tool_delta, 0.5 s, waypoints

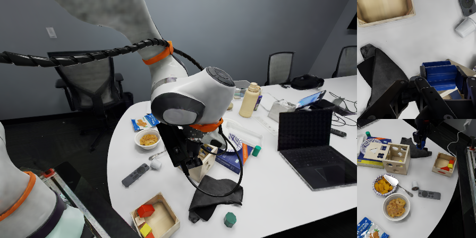R 25 434 338, -19 97 14, -40 -21 89, 43. Camera 644, 1 59 81, 100 -2 0

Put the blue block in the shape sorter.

R373565503504513541460
